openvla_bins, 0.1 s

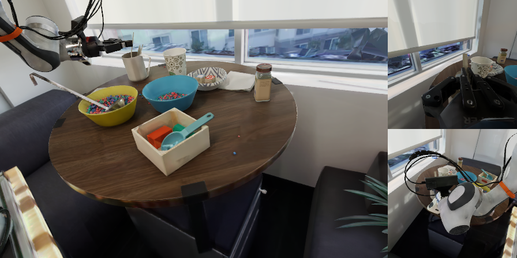R -250 -332 838, 98 -14 11, 17 57 -81, 9. Camera 354, -11 -79 -60

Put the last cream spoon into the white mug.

129 130 129 128 128 128 0
